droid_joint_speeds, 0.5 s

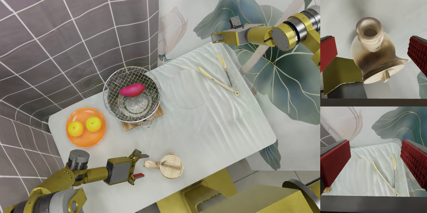R joints -104 -98 -88 90 0 43 13, 607 -263 424, 55 -6 -84, -12 -99 0, 62. L joints -42 89 -105 112 -54 36 -5, 312 197 108, -14 -64 -76, 73 -59 36, 81. Camera 267 141 1246, 22 -10 -97, -42 -91 0

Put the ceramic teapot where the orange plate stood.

[0.00, 0.00, 0.00, 0.00, 0.00, 0.00, 0.00, 0.23, 0.09, 0.01, -0.06, -0.02, -0.07, -0.08, 0.10, 0.00]
